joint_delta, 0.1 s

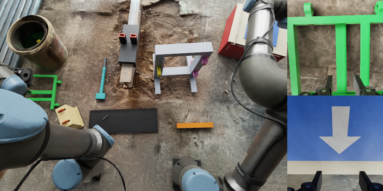R joints -107 -147 -42 -51 90 179, 884 -654 154, 46 -13 -88, 27 96 0, 60. L joints -35 -97 -121 -43 98 -222, 364 606 102, -3 18 -98, -99 -13 1, 35. Camera 159 -57 831, 27 6 -96, 8 -100 -4

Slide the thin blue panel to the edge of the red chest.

R499499498503500499499 L500500500500500500501
